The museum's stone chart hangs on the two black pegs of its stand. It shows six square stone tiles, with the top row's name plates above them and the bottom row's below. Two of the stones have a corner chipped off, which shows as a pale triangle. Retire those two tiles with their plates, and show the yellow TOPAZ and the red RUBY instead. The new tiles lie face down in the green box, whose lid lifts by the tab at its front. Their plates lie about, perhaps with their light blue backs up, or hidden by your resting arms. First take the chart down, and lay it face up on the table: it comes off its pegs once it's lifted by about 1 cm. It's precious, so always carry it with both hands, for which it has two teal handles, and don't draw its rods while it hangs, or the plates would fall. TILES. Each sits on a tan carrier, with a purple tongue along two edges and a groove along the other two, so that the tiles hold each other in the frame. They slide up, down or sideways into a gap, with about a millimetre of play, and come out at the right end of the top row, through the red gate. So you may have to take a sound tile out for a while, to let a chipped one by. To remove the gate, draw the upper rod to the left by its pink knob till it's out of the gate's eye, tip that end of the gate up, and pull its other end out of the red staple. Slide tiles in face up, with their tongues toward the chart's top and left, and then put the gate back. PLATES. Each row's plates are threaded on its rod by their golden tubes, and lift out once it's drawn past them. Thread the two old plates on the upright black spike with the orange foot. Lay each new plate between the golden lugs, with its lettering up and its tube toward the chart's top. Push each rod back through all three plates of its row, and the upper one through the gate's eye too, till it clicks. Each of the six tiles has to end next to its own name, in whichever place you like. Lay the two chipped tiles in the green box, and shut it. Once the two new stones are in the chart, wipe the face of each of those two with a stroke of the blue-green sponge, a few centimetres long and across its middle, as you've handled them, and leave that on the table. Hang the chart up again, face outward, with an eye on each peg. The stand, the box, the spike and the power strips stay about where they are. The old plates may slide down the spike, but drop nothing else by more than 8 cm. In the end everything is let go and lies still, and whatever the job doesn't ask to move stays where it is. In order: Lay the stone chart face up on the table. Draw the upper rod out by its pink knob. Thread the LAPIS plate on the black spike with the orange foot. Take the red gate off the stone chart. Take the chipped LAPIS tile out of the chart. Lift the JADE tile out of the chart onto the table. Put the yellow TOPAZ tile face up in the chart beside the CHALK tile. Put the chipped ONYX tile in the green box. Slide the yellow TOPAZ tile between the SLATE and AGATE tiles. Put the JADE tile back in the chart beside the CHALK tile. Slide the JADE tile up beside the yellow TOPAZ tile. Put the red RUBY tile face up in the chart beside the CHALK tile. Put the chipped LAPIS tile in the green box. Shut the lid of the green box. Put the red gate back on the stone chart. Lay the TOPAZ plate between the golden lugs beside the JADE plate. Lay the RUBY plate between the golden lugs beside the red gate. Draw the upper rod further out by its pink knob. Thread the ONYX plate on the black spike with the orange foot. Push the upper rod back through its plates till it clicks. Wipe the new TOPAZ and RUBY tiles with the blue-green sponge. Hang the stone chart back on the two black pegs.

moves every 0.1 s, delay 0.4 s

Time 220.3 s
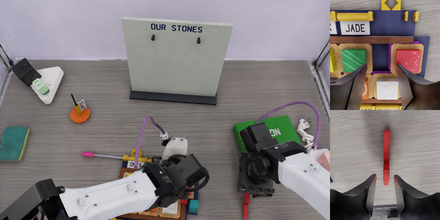C557 R557700312502598519599501486029 L503701319505584555599502488048

R502513494497501500500 L506486505504500495500
R502512494497501500500 L507486505504500495500
R501508497 L507486506504500495500
R500503500500501501470 L507486506504500495500
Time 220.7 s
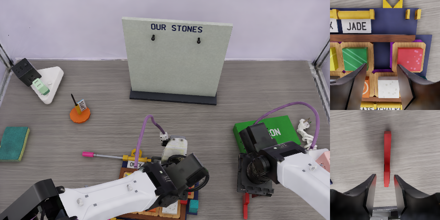C557 R557701312502598519599501486029 L503701318504584554599503488048

R499500501500501501470 L507486506504500495500
R500499501500501501481 L508486506504500495500
R500499500500501500491 L510485509505499494500
R500499500500500500490 L510486509505499494500
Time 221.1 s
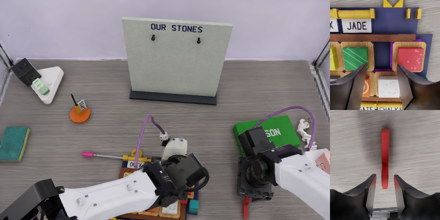C557 R558704311503598517599500486019 L502701318503585553599504488048

R499499500500500500490 L509490508505499495500
R500499500 L508493507504499496500
L506496506503499497500
L503498505
